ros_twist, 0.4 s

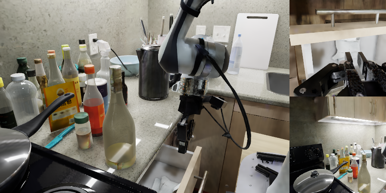R 301 -57 7, -4 40 -91, 0 92 40, 17. Camera 159 469 422, 43 -81 -41, -88 -47 0

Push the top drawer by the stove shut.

twist: {linear: {x: -0.139, y: -0.022, z: -0.010}, angular: {x: 0.15, y: 0.15, z: -0.01}}
gripper: {position: 0.000}
